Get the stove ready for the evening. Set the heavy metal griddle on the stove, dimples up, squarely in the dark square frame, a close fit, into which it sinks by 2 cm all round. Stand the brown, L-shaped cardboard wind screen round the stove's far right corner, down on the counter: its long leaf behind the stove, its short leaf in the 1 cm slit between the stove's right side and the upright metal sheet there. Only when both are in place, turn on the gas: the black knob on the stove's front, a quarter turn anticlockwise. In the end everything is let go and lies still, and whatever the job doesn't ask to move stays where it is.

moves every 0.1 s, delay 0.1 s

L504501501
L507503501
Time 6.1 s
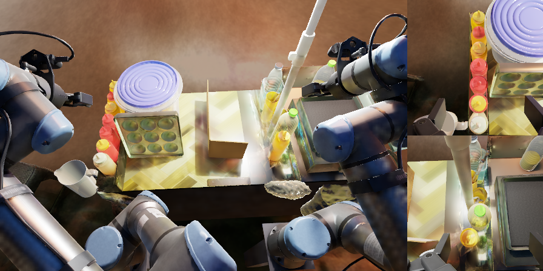C560 R582643368498588547600500504088 L399641360494587548600503508088

L517507503501500500500
L523510504
L537515507502501500500
L543518508502501500500
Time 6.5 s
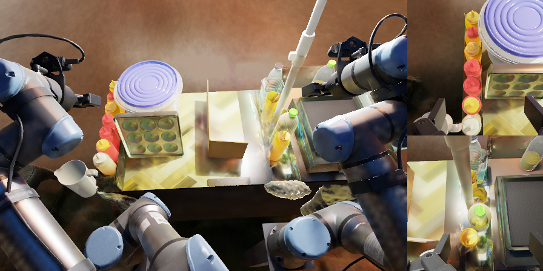C560 R582643368498588547600500504088 L406644361494587549600502508088

L556523510503501500500
L562526511504501500500
L573530512504502500492
L576532513504502499492
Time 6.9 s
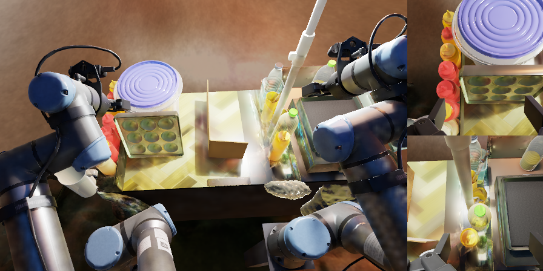C560 R582643368498588547600500504088 L426652364495585553600502506088

L580533514504502499476
L579533515504501499483
L580533514504501500466
L579534514504501500480
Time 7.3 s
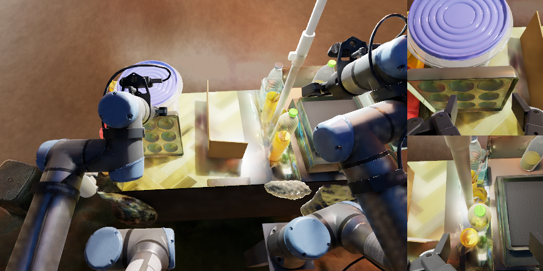C560 R582643368498588547600500504088 L454663368497582557600501504063

L578534514504501500473
L576533514504502500488
L566533513504501500491
L557533513504501500500
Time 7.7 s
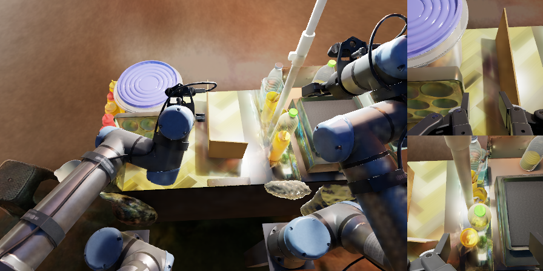C560 R582643368498588547600500504088 L482676372498579561600500502035

L540532511
L529531510
L516527508
L511526507501501500500
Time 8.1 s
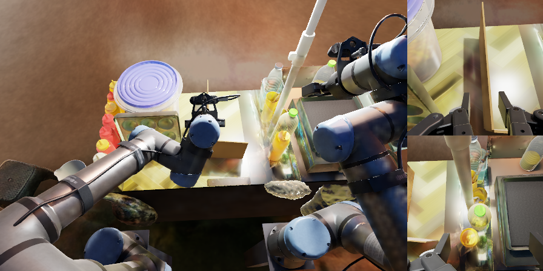C560 R582643368498588547600500504088 L497687375499577564600500502035

L505521505
L503518504
L501512503
L501509502
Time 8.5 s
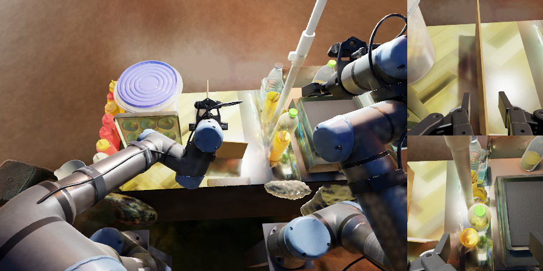C560 R582643368498588547600500504088 L499694377500577564600500501035

L500504501
L500502501
hold
hold
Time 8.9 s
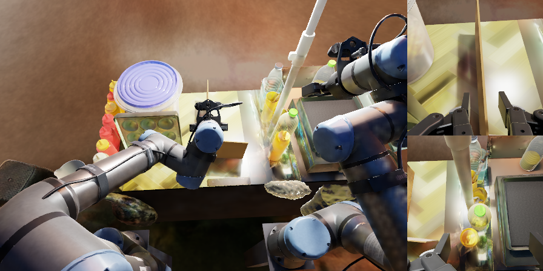C560 R582643368498588547600500504088 L499696378500577564600500501035

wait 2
L500505502
L500510503
L500520506500499501493
L501525508501499502493
L501530510501499502489
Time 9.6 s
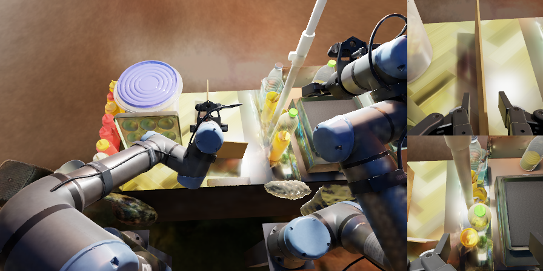C560 R582643368498588547600500504088 L499700379499576564600500501032

L501530510501500502495
L500524508500500502494
L499518506
L499509502
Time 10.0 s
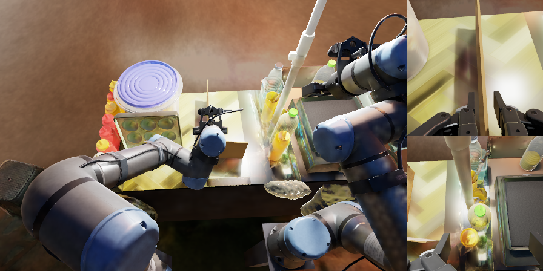C560 R582643368498588547600500504088 L500710383497576565600503502023

L500504501
hold
hold
L500500500500499500478
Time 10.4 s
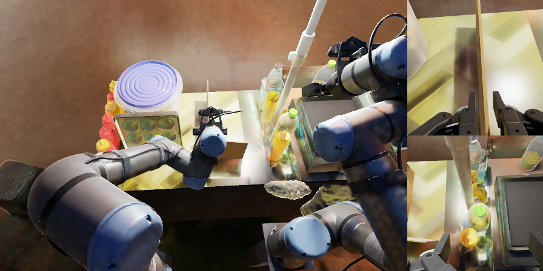C560 R582643368498588547600500504088 L500711383497576565600503502022

L500500500500499500478
L500500500500500500479
L500500500500500500495
L500500500500500500495
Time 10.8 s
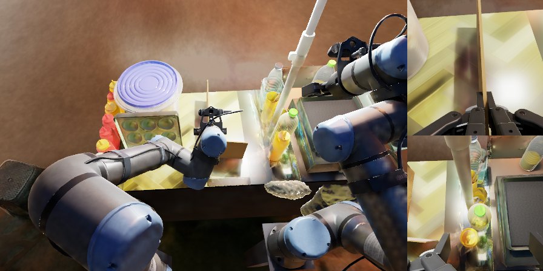C560 R582643368498588547600500504088 L500711383496576565600503502005

L500500500500500500495
hold
hold
hold
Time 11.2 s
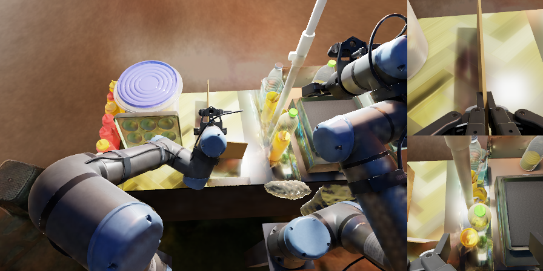C560 R582643368498588547600500504088 L500711383496576565600503502005

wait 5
R500499500499501501500 L500498500
R501498500499503503500 L500497499
R501496501497507507500 L500492499
R502495502495510510500 L500488499
R502491503492514514500 L501481498
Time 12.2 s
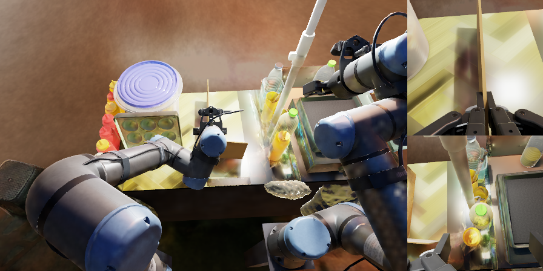C560 R583643368496589546600506498088 L500710383496576565600503502005

R502490503491517516500 L502476497501500499495
R502487503488522519500 L504466496503500495495
R501487504486525521500 L504460495504501491495
R501485504483526522490 L506454494507503484495
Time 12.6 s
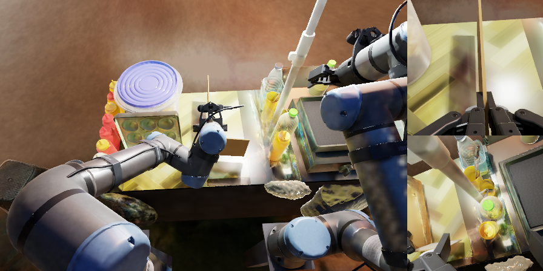C560 R583639369486592537593525474088 L500701382499575566600500502005

R499486504483526521490 L506453493508503480495
R498485503481526520483 L508450493512504474495
R497486502480527519492 L509449493513504471495
R497486502479527518485 L510448492514505468495
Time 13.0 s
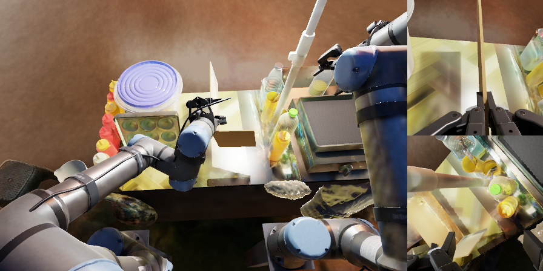C560 R583633370471592525570539440074 L503684379521565573596473496005

R496487502479526516492 L511447492513505468495
R494487502477526515485 L512447491514505467495
R493486501476525515492 L513448491514505468495
R492486501475525514485 L515451491514505468495
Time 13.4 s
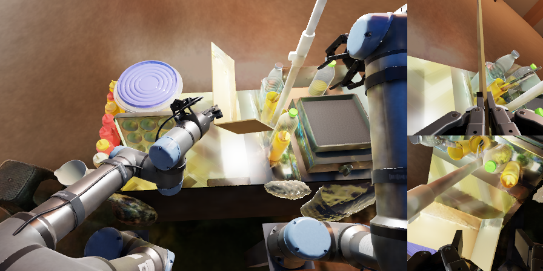C560 R581628371457589512537530412059 L507665376548538579577438484005

R492487501475524513492 L516454491513506468495
R490488501474523511486 L517459491513505469495
R490488501474522510493 L517463490513505470495
R489488500473522509491 L519468490513505470495
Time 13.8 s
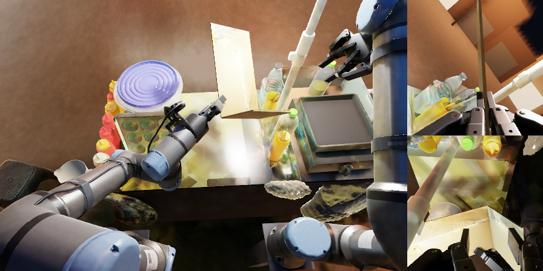C560 R578623371444583500506504400044 L512648372561503579545417468005

R488488500472522509500 L520470491513505469495
R487488499471521508500 L522476491513505469495
R486488500471520507500 L523480490513505469495
R486490499472517506500 L523489491512505471495
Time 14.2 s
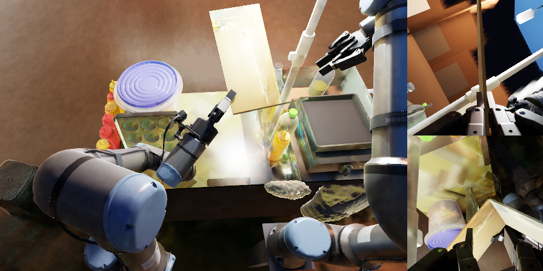C560 R574619371433573490481469407038 L520638369560467573508412453005

R486491499474515505500 L522494492511504473495
R488492499478512504500 L520501494509503478495
R489493500480511503500 L518503494508503481495
R491495500484508502500 L514505495506503485495
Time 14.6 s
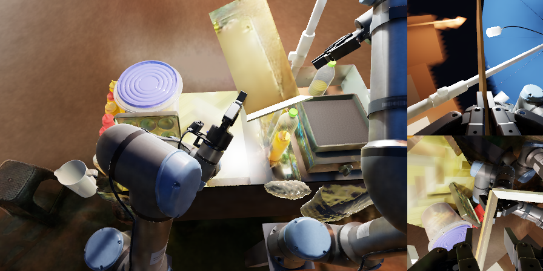C560 R569616371425564481468441426038 L527636365548441564478421443005

R492496500487506502500 L512505496505502487495
R495497499492504501500 L508504498503501492495
R497498500494503501500 L506503499502501495495
R499499500497501500500 L502501499
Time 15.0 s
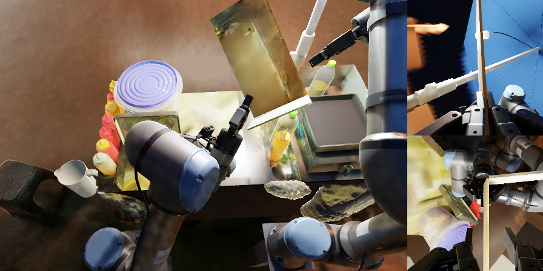C560 R567614370422559478465430438038 L531637364540431560466428440005

hold
hold
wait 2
R496502500501501501500
R493504499
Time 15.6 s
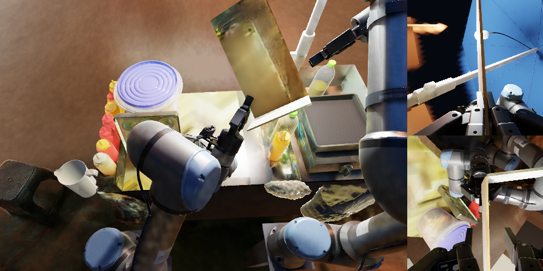C560 R566614371422558478465429440038 L531637364540430559464429440005

R485508498502504503492
R480510497502505504492
R475511496503506506486
R475511496503505505493
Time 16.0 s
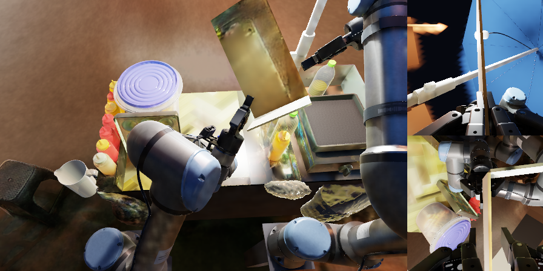C560 R561617370419555483464429440031 L531638364540430559464429440005

R481509496503504504492
R486506497502503503500
R494502499
R497501500
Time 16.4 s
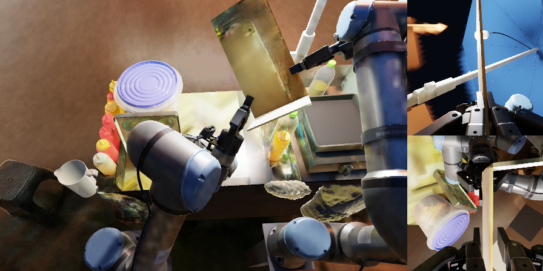C560 R555620369415552488465429439023 L531638364540430559464429440005

hold
hold
R500500500500500500478
R500500500500500500478
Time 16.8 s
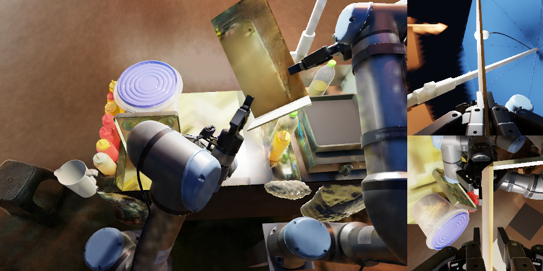C560 R554620369415552488465429439022 L531637364540430559464429440005

R500500500500500500478
R500500500500500500495
R500500500500500500495
R500500500500500500495
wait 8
L500500500500500500525
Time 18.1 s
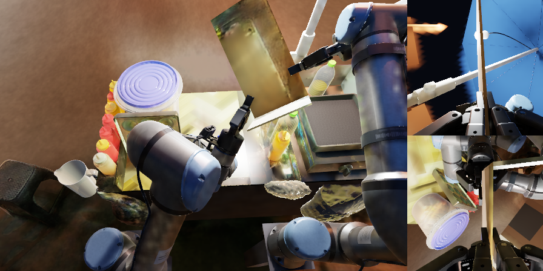C560 R554620369415552488465429439006 L531637364540430559464429440005

L500500500500500500525
L500500500500500500525
L500501500500500500513
hold
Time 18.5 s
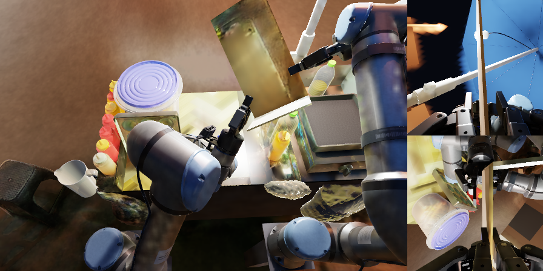C560 R554620369415552488465429439006 L531637364540430559464429440030

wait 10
L499503498
L497506495
L492512490499501500500
L489515488
R501499500 L482517488495503500500
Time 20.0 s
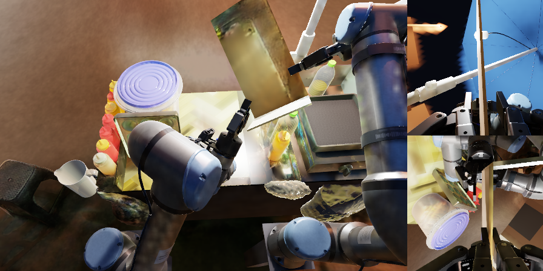C560 R554620369415552488465429439006 L529640361540430559464428440030

R502499500 L479517490493504500500
R505498500 L468512496485507501500
R508498500501499499495 L463507502481510501500
R513498501503498497495 L452497516471513501500
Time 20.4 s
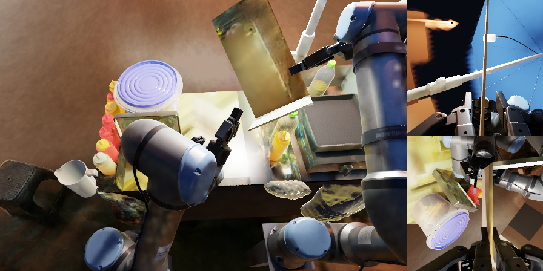C560 R555620369415552488465429439006 L521646359545438565462421452030

R517499501505497496495 L449490525466515500500
R528502501510495494495 L450485530466513500500
R537505501513493492495 L458485527470511500500
R551509502518488487495 L465488524474508501500
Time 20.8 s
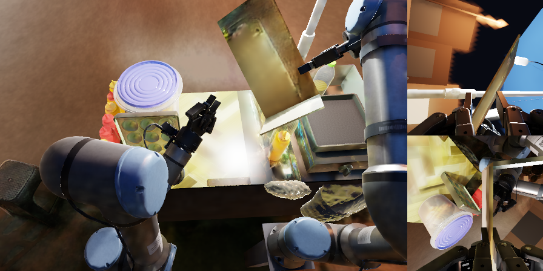C560 R563620369419558489464436432006 L504643368558468575459409493030

R559512503521485485495 L468489521476507502500
R559513504521484484495 L471493518478505502500
R553512505518485486495 L473495516480505502500
R546510507514486488495 L475498513482504503505
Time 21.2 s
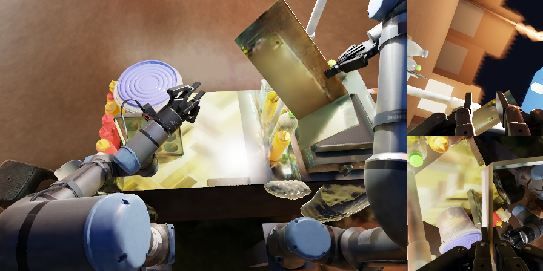C560 R583624370433574492468461413006 L493640377565493576463410524030

R545509508513487489495 L476500512483503503505
R543508509512488489495 L478502509485502504507
R543507510511488489495 L479503508486502504500
R541506512509488490495 L479504506487503504500
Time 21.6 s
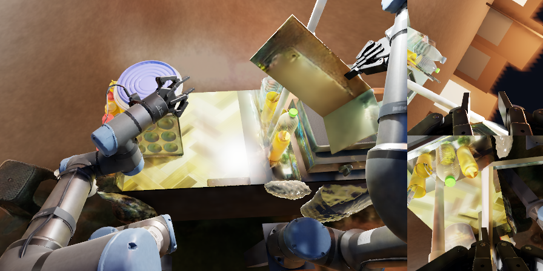C560 R599628372446584494479480404006 L485641381568513573468416544036

R540506513508489491495 L480504505487502504500
R537506514507490492495 L479506504488502504500
R537505514506491492495 L480506503488502504500
R535505516506491492495 L478508503488502504500
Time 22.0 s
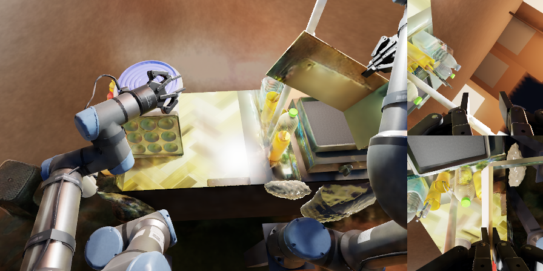C560 R613630376457590496490491401006 L477643384568528567474423558037

R535504516505492493495 L478508502488502504500
R534504517505492493495 L474510502487502504506
R535503518504493493495 L472510502486502504506
R536504520504494493495 L466511502484503505508
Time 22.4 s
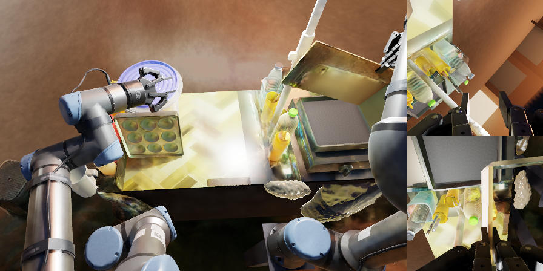C560 R626631381466594497500497400006 L469647385568542560480432571040

R537504521503495493495 L462514501482503505500
R538504523503495493495 L450517501478503506505
R538504525503495492495 L442521500474503506500
R541505529503497492495 L431523500470504507500
